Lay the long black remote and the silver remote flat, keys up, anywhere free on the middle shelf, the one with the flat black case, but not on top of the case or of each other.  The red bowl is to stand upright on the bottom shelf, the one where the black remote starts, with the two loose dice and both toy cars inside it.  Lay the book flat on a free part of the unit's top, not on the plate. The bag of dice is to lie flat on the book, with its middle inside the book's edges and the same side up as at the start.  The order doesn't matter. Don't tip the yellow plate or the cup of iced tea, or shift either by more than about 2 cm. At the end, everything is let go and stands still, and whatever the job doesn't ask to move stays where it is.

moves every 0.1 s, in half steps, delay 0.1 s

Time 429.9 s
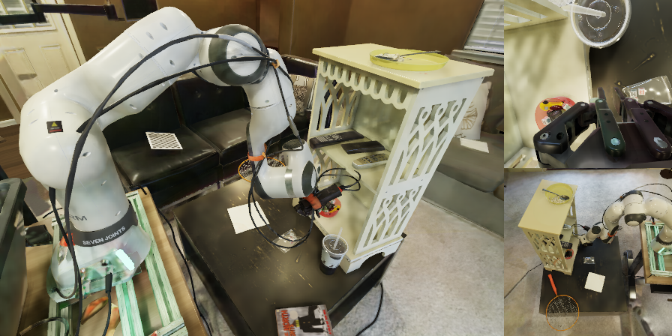C535 R561675412533594501409532475014e485526387

R461496441495528522500
R461496438495532525500
R464502457496524524500
R469500450499526524500
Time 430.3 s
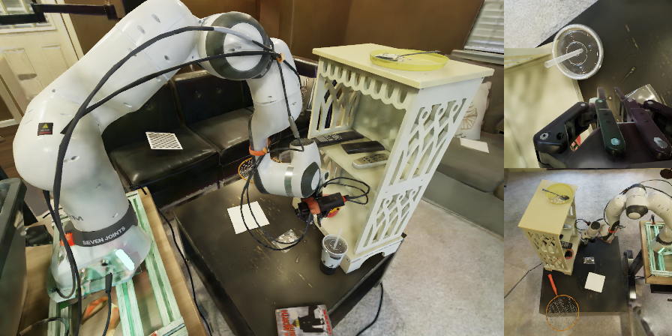C535 R559673400524597494403524493014e487520379

R470498442501530526500
R473500455501522523500
R473498449502522524500
R474498444503524526500
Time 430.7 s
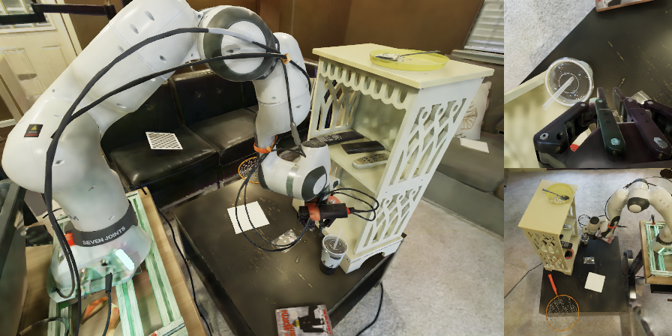C535 R557672390515598490402516510014e489517370

R475500461504518523500
R477500454505520525500
R476500447507524528500
R479500463509518524500
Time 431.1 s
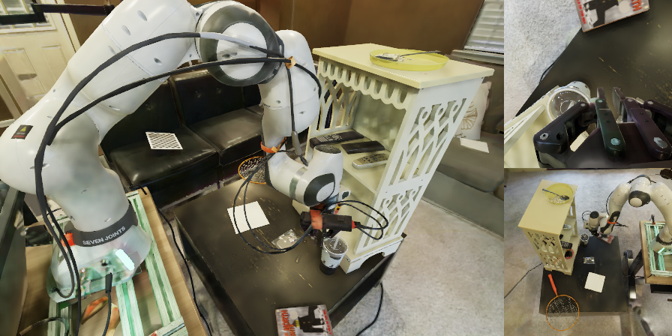C535 R555672380504599490404507526014e491515362

R483500454512520524500
R485500448513526525500
R486502465512518521500
R491502458515520521500
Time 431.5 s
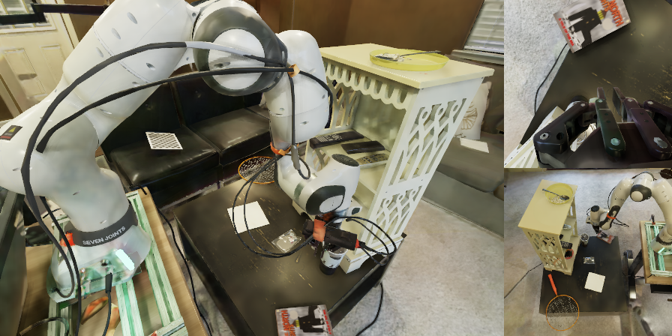C535 R553672369494600493409497541014e492514352

R494504453518524521500
R497504471515518518500
R499508462518522519500
R498514457522526520500
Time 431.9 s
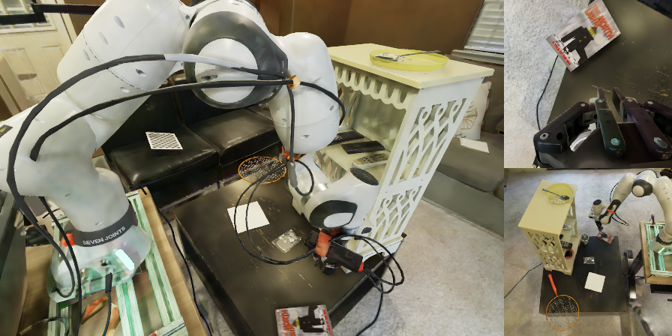C535 R551671358486599500417488555014e492514343

R497520450528532521500
R501526442529534520500
R504532439533536517500
R505536444534536516500
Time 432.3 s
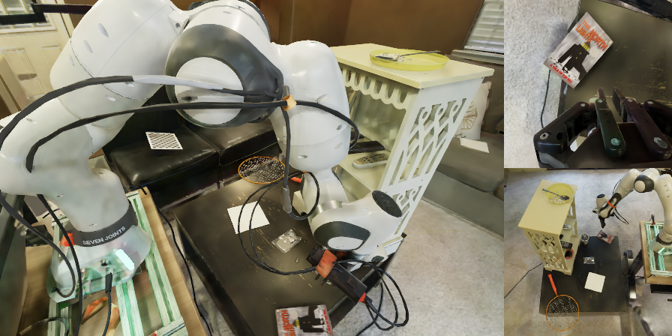C535 R549672346478597511431477569014e491516332

R506540451536536515500
R510544455537538513500
R512548461537538510500
R515552464539538509500
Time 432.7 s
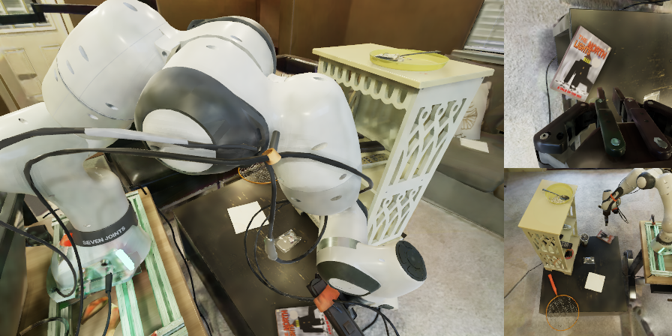C535 R546676334476593528451464579014e490522319

R515558472539538506500
R517564473539540504500
R519572482540540501500
R519578489540538501500
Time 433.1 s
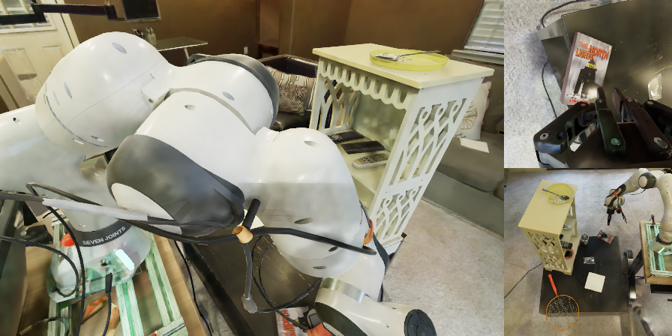C535 R544684325480587544472452583014e487532307

R521588503538536499500
R526594515536534496500
R529574522529524494500
R530568530523516494500
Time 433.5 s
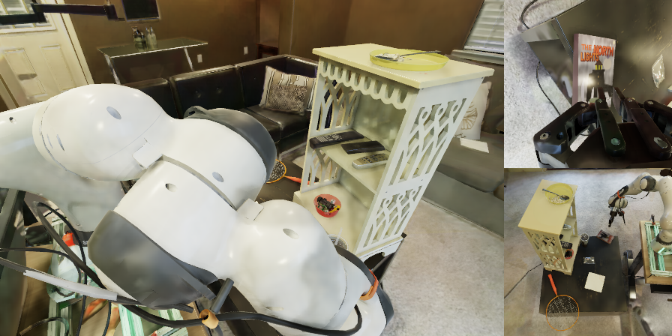C535 R542695322488581558490441580014e484544299

R533556530520512493500
R534550531519510492500
R532544528516508492500
R529534522516506492500e494562505
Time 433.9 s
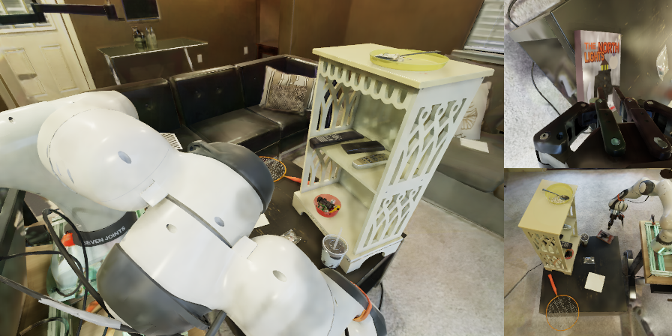C535 R542704325492578562496437578014e483554298

R528528521514504491500
R527524519514502491500
R522522520512500493500
R521522522510498494500
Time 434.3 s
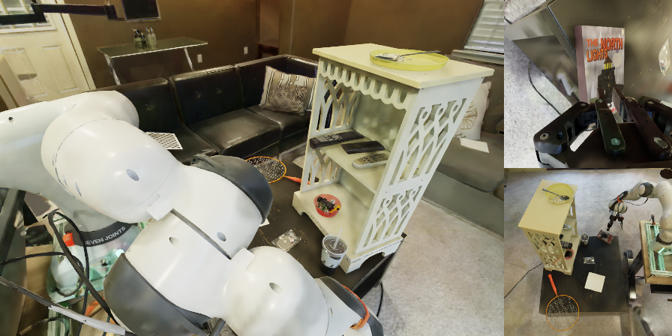C535 R543708326495576565499435576014e483559299

R519522523510498494500
R521522525510498494500
R519518520510498494500
R520512517509498492500
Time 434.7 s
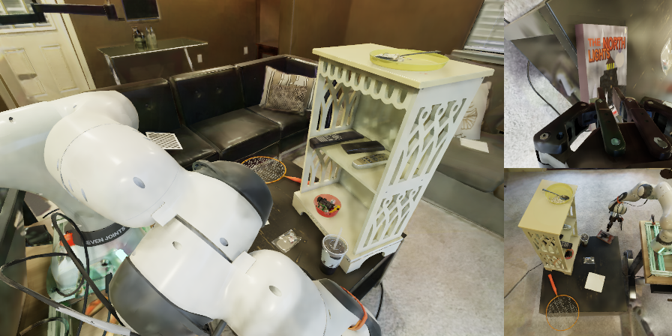C535 R543710327495576565500435576014e483561299

R518508516509498492500
R519504513509498492500
R519504513509498492500
R519504513509498492500
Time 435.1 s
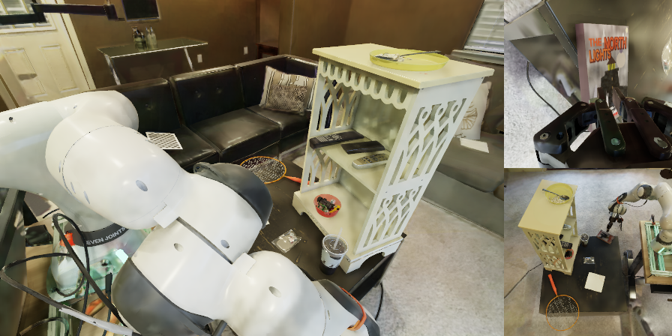C535 R543711328495575565500435576014e483563300

R517504511508498494500
R515502508506500495500e501516507
R510502502
R504500499
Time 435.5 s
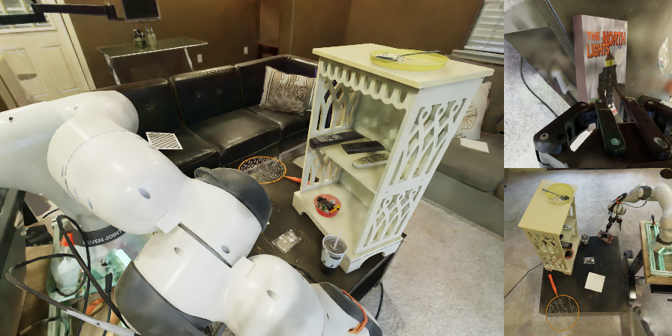C535 R545712330497573568497432573014e483565300

hold
hold
hold
hold
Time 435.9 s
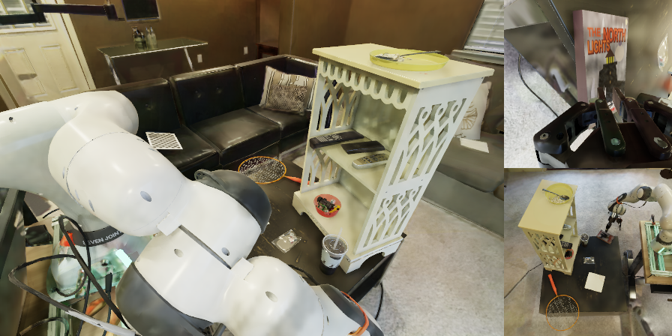C535 R546712330498573569497431573014e483566300

R496498498
R496498498
R496498498
R497498497
R497498497
R499496498
R499496498
R500496500
hold
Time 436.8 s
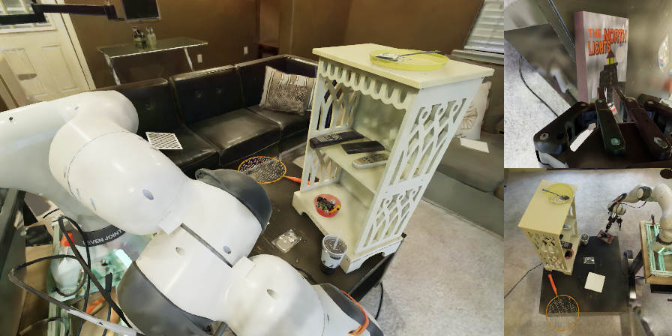C535 R546712329497573568497432573014e483566301

hold
R496498501
R496498501
hold
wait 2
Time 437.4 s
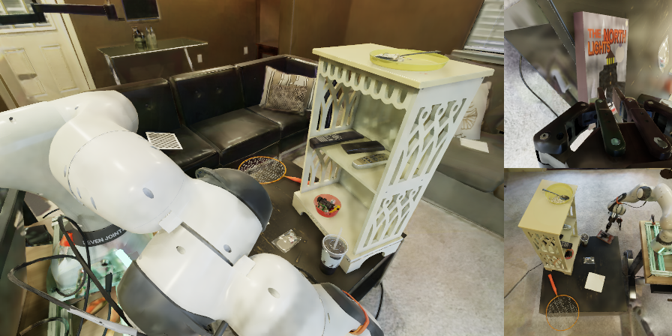C535 R545712329497573568497432573014e483565301

hold
hold
hold
hold
R502502499500500500540
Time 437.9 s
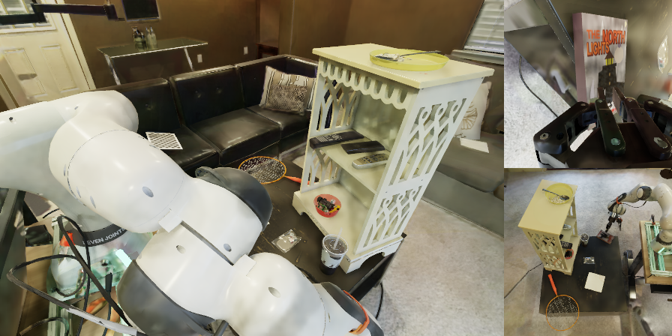C535 R545712330497573568497432573014e483565301

R502502499500500500540
R502502499500500500540
R502504499500500500540
R500520503500500500540
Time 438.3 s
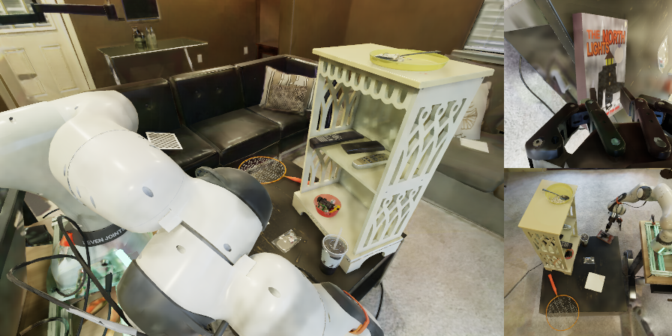C535 R545712330497573568497432573038e483565301

R501536507500500500539
R500552516500498500531
R502564522500498500522
R504558520500498500513
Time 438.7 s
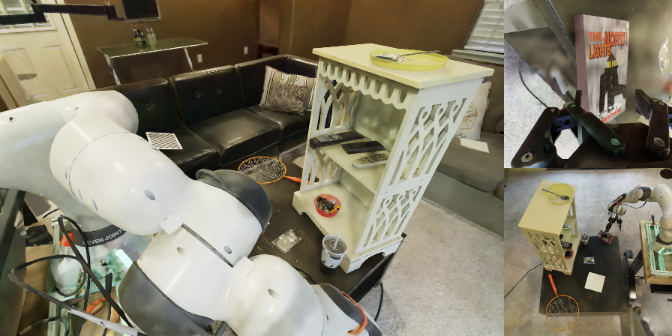C535 R544714330497573568497432573073e483567302

R505554522e508554540
R507544520e508544538
R510538521
R511532519
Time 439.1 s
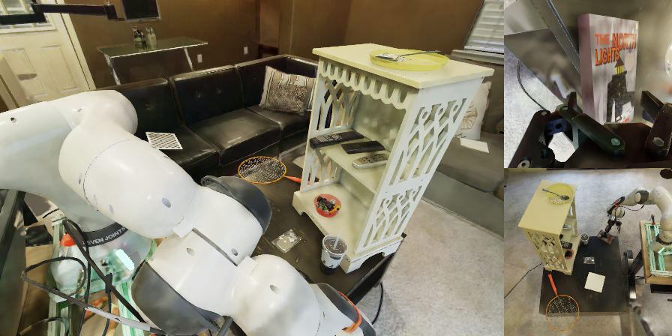C535 R544719334496573568498432573082e484572305

R510528515
R506528513
R505528512
R504528515
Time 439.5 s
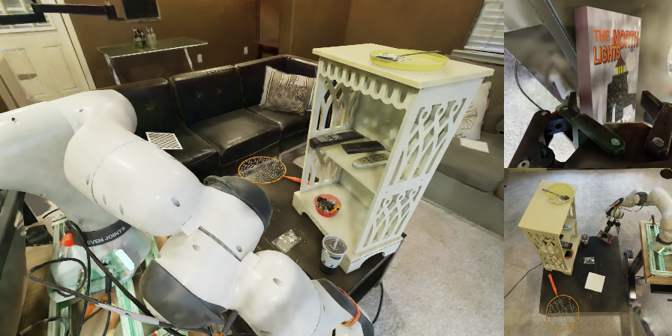C535 R544721336495573568498432573082e485574307

R506526516e506524526
R507522512e505520525
R506520508
R507516505
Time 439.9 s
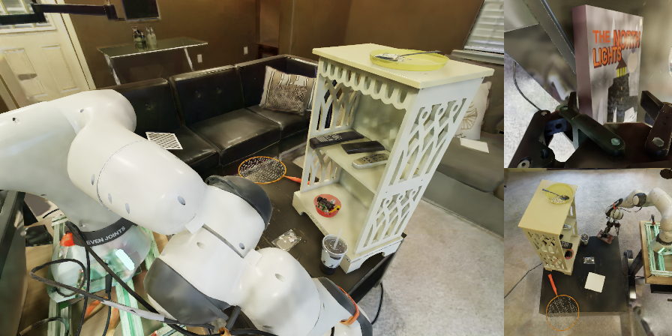C535 R544723338496573568498431573082e485575309

R504516502
R503514500
R501512502
R501508502
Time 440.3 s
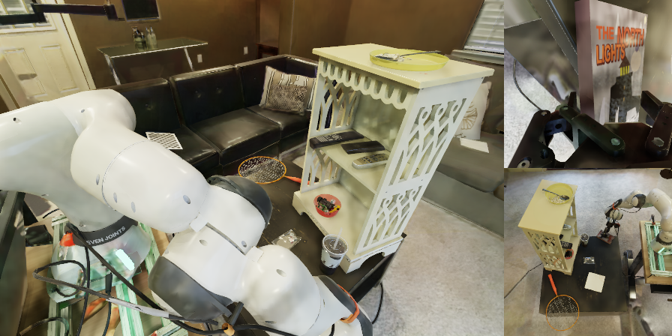C535 R545724338496573568497432573082e485576310

hold
hold
hold
R500496500
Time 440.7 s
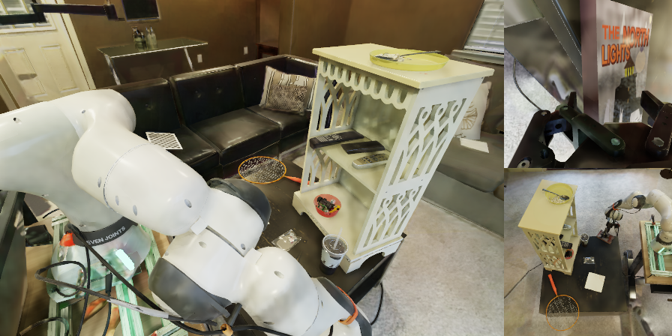C535 R545725338496573568497432573082e485577311

hold
hold
hold
hold
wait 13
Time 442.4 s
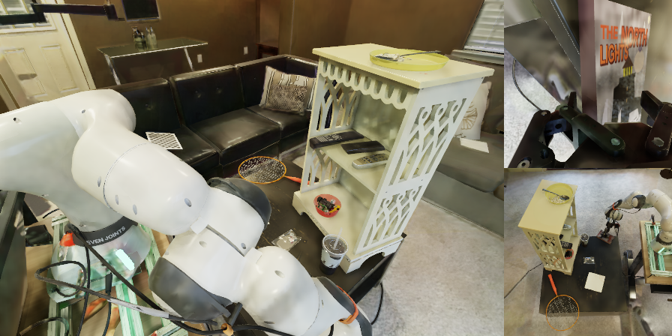C535 R545725338496573568497432573082e485577311

hold
hold
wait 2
R501500502499500498460
R501500502499500498460
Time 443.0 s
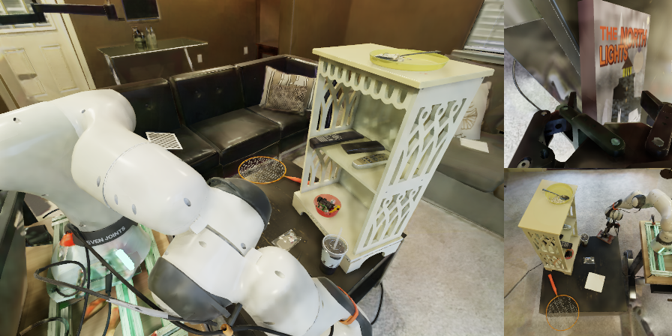C535 R544724338496573568497431573081e485577311

R503500500499500498460
R502500499499500498460
R502500499499500498460
R501506502499500498460
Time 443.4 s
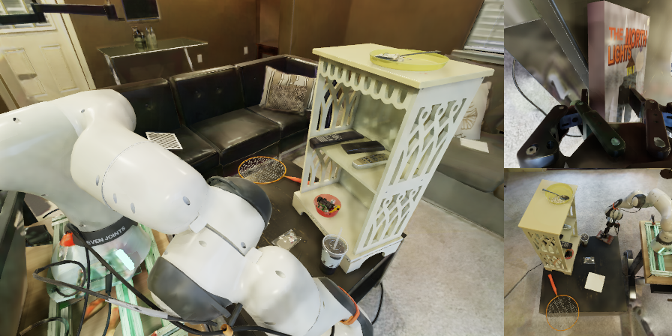C535 R545723338496573569497431572053e485576310

R500512503499500498460
R499516506499500498460
R499498498499500498460e511488509
R499478490499500498460e513468503
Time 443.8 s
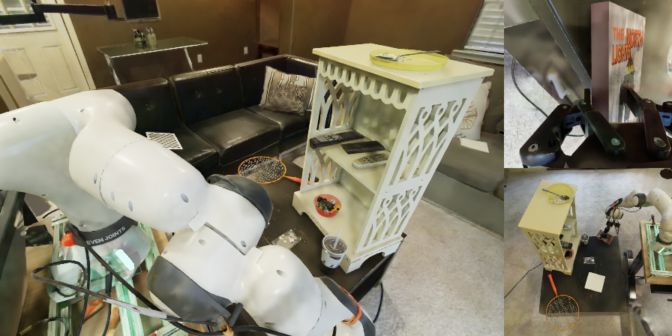C535 R545722338496572569497431572048e486574309

R498448494496500498460
R497422500494498499460
R495390509493498501461
R493368516492498499467
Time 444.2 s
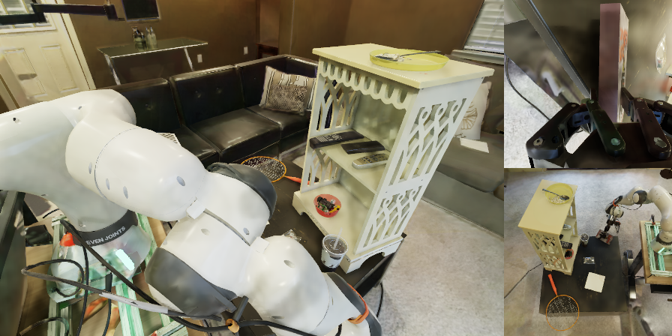C535 R546714338497571571498429570029e487566308

R494352524487498500475
R493338535486500502480
R495332551481502505480
R496330561475506508480
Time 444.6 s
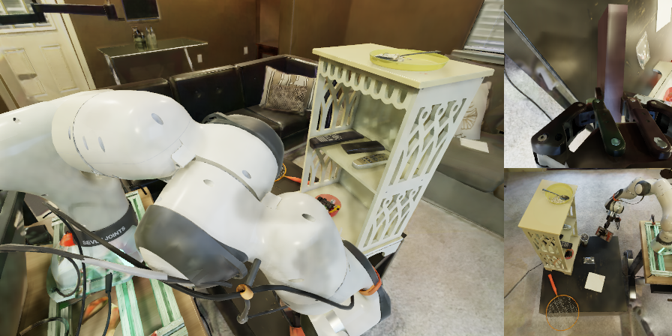C535 R547695341498574568498432574019e489545308

R501334570469510510490
R503336576464512510490
R507340580462516508490
R510342583460518508490
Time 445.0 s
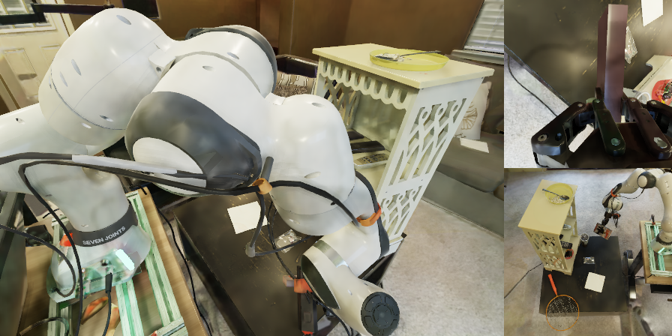C535 R549673350498582558505443582019e489521318

R512346583460522505490
R514348582460524502490
R516350581463526500490
R516352581463528497490
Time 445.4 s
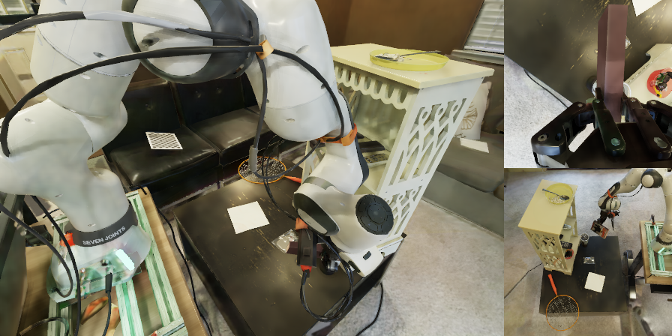C535 R552653364501591542517459590019e483501336

R513352581468528496490
R514352582469528494490
R511352585474528491490
R511352585477528488490
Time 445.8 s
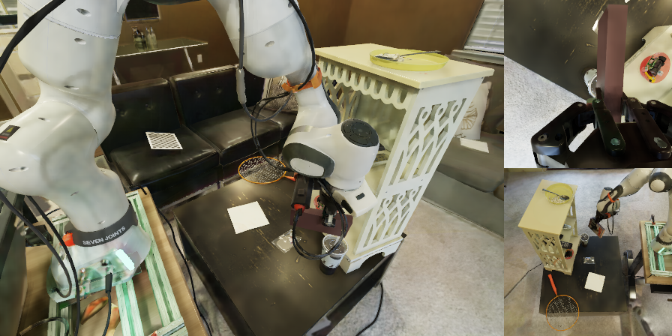C535 R554633376506596527530473591019e471486352

R508352584481528487490
R505352584486528486490
R504350583491528486490
R498348582494528487490
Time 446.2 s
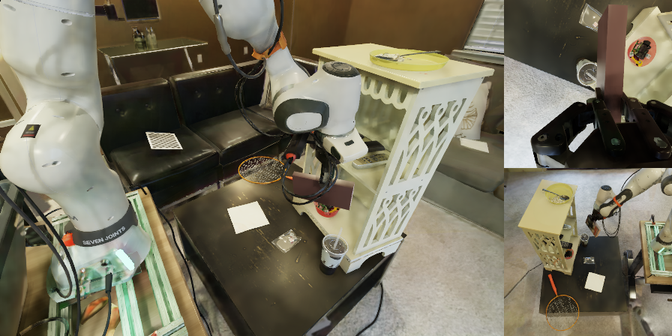C535 R555612389515598516543479588019e457477358

R493346579497526487490
R492344577497526487490
R488342576500526487490
R486342574501526486490
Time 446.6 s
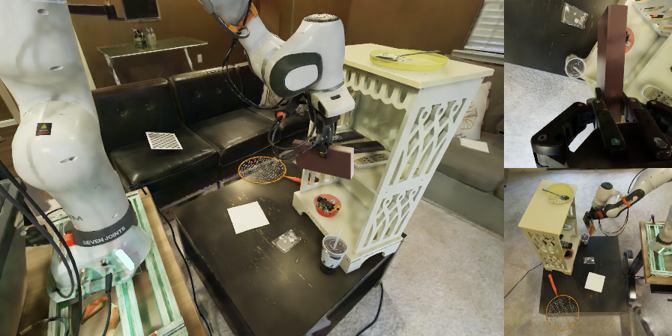C535 R554592401523596513555476580019e444471356

R487340571503524485490
R488338573504524483490
R489336574506524482490
R490334576507522481490
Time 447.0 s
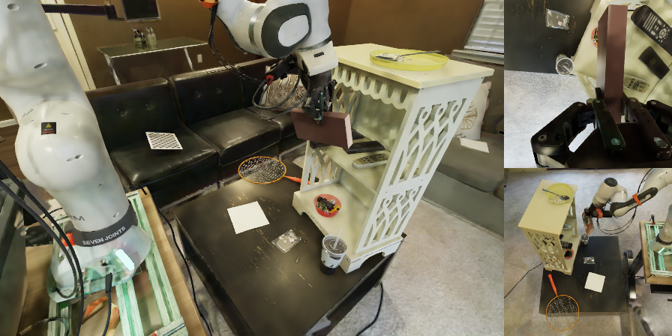C535 R550571411532594513563469571019e433468352

R492334577510522481490
R492334577512522480490
R497334578515522477490
R500334578516522476490
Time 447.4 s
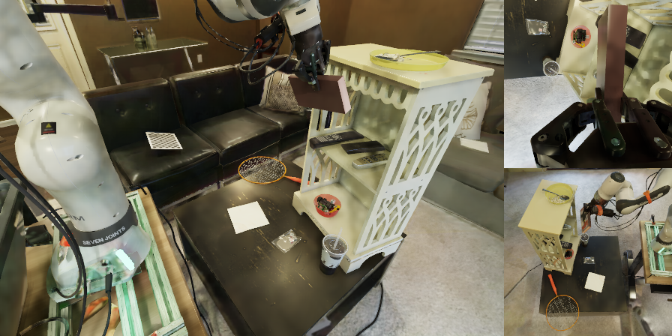C535 R547549422541590516568458560019e423467348

R508336582518522475490
R517340582519522473490e491500502
R532358585521520472490e510500512
R546374589524518472490
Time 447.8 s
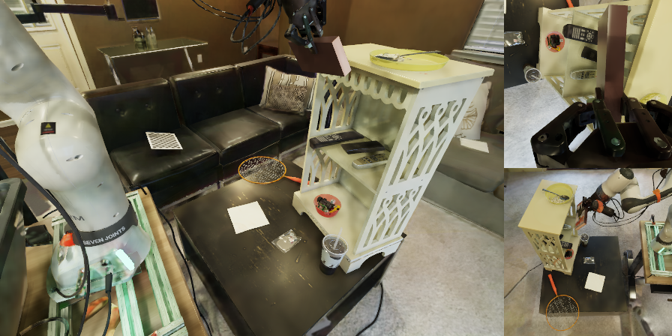C535 R546528432553582520569444546019e418466347

R563404594522514474490
R576426598522510474490
R573450585516506479490
R585468583516506482490
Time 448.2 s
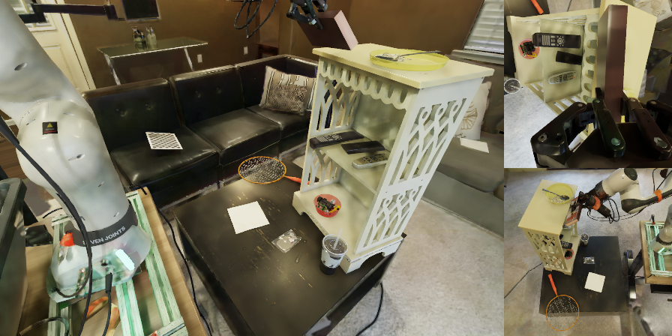C535 R550516441563574524565432534019e420466349

R595478579515504480490
R594480578513504481490
R598492577511502483490
R598500577511502485490
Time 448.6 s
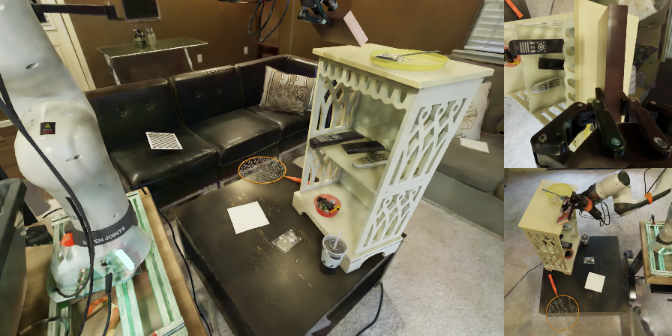C535 R560517448569568527562427527019e428467354

R596502574510500487490
R580498564508498488490
R572498557505498491490
R561496551505498491490
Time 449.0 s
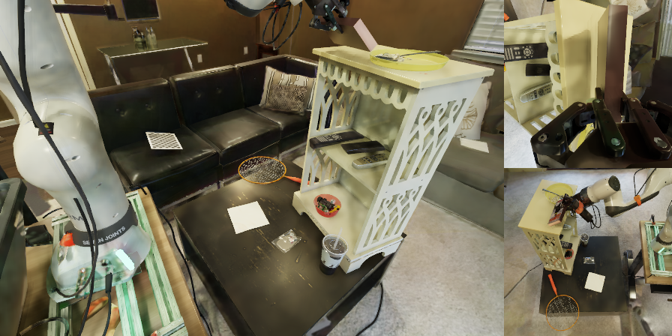C535 R569521454571565528561424524019e437470359

R555492548504498492490
R550492544502496490490
R546490540502496490490
R541486536502496490490
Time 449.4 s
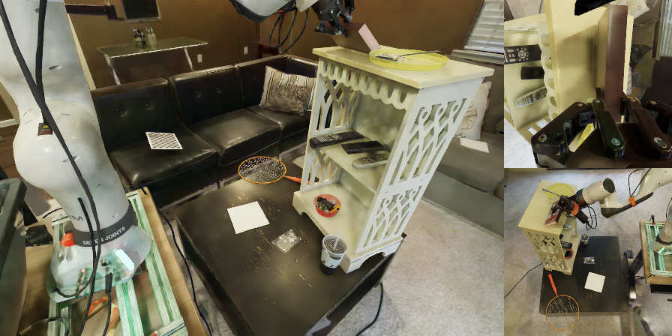C535 R574524456571565528560424523019e442471362

R535488533504498492490
R531490531504498492490
R530494530502498493490
R530498530502496493490
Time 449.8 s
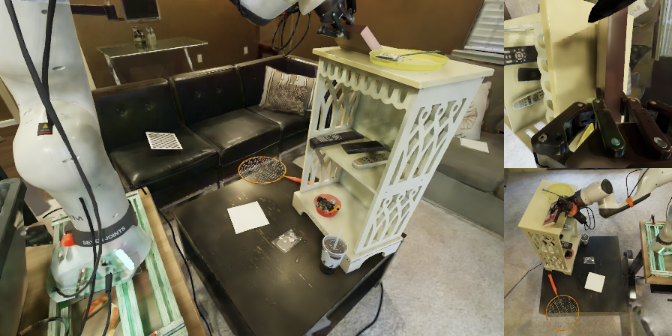C535 R576525457571564528560423523019e444472363

R529498528502496493490
R526498528502496493490
R525498526501498494490
R523496525501498494490
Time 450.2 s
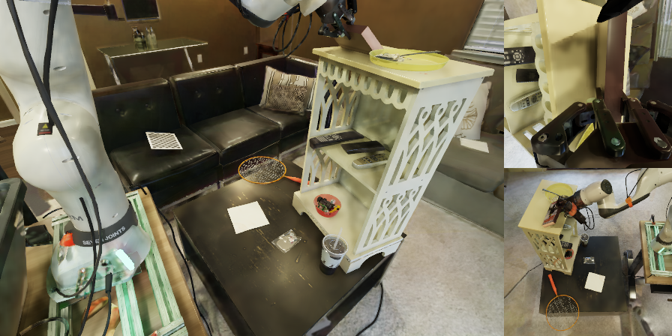C535 R576525458572564529559423522019e445473363

R523496525501498494490
R522496526501498494490
R521496525
R515496521
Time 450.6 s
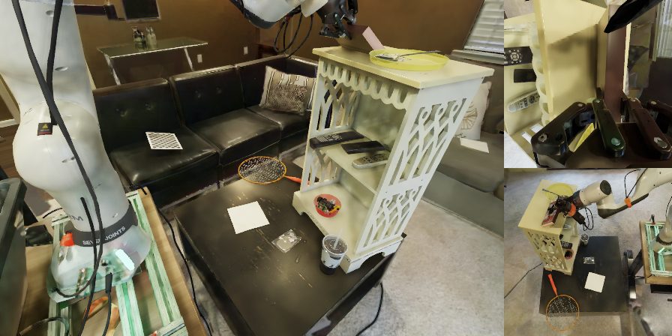C535 R578525459572563529558422523019e446473364

R507494515
R499494508
R495494504
R493492501
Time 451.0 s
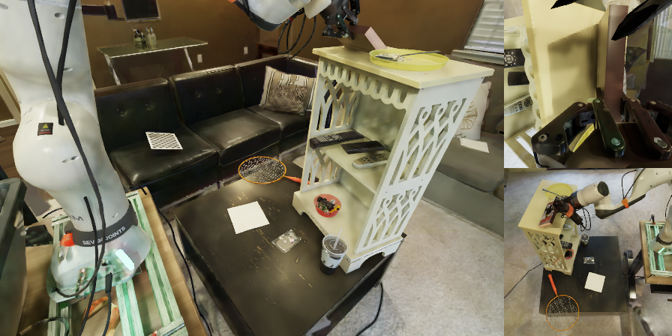C535 R580525461573562530557421523019e448474365

R493492498
R496492495
R498494494
R496494493
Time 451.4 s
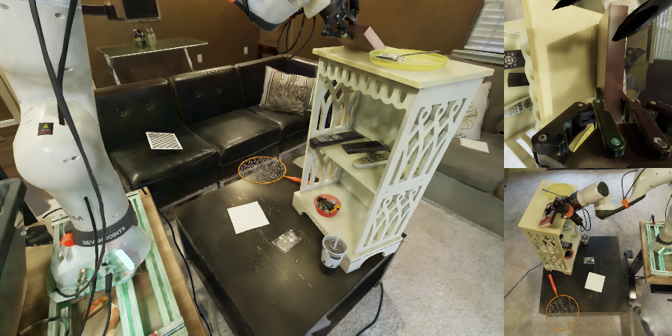C535 R580525462573562530557421523019e448474365

R496496493
R496496493
R496498493
R496502493
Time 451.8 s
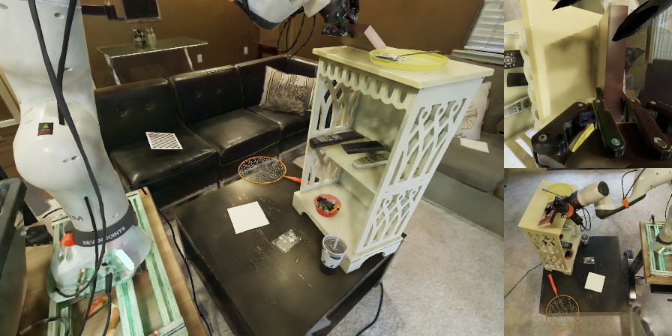C535 R580524462573561530557421523019e448474365

R498504494
R498506494
R498506494
R498504494
R497502497
